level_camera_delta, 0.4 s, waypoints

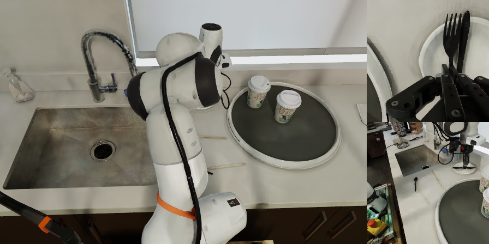R 103 871 907, 1 100 2, -82 0 57, 6. Camera 913, 0 76 65, 100 0 0

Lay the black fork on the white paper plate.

R498503508498499502494
